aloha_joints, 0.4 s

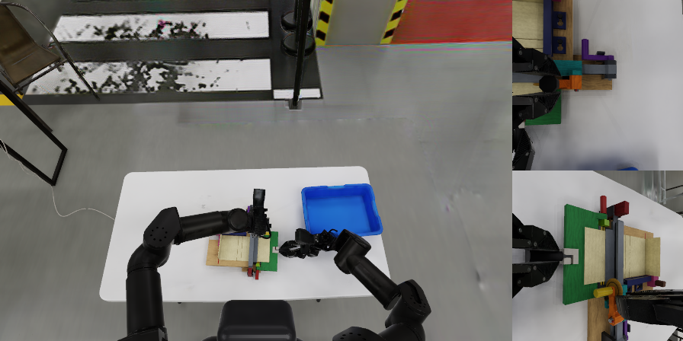R joints -35 -50 59 -87 -18 7 49, 403 -115 31, 4 70 -71, 100 -5 0, 16. L joints -88 17 -108 -83 151 16 62, 482 -11 99, 25 0 -97, -5 -100 -1, 24. Camera 55 -30 1339, 49 2 -87, 1 -100 -2
[-1.534, 0.293, -1.883, -1.449, 2.642, 0.284, 1.081, 0.23, -0.617, -0.868, 1.023, -1.524, -0.321, 0.130, 0.861, 0.15]

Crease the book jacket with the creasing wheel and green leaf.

[-1.543, 0.226, -1.876, -1.260, 2.695, 0.417, 1.046, 0.00, -0.615, -0.866, 1.025, -1.522, -0.318, 0.134, 0.857, 0.00]
